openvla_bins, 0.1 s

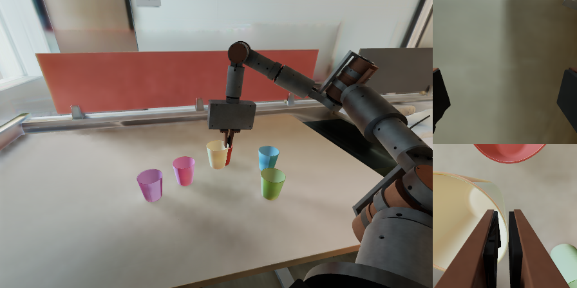R 39 -4 707, -8 88 47, 98 -1 18, 6. L -625 862 398, -31 66 68, 80 -21 57, 72. Base. Head -36 29. Camera 476, 0 -87 -48

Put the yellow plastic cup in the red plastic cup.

128 111 119 128 129 130 0 128 128 128 128 128 128 253 128 128 128 128 128
